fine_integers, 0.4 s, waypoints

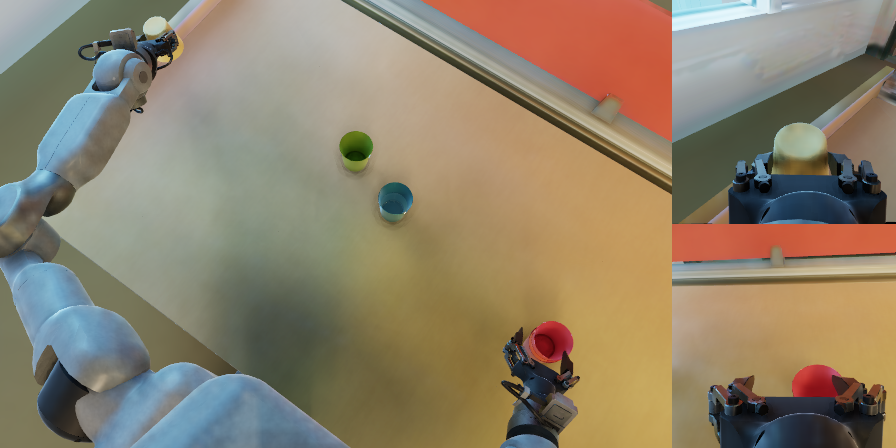R 473 -269 189, 76 15 -64, 12 -99 -8, 89. L 581 762 161, 63 49 -60, 67 -74 10, 61. Camera 117 -59 1322, 27 19 -94, 58 -81 0
47321,-26910,18896,-27292,-1113,-12763,8855,58078,76226,16087,-24167,-10034,-12677,6150

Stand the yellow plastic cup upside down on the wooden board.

47141,-29007,17797,-27750,-1398,-12971,8896,58098,78218,15232,-23761,-9566,-12420,4558
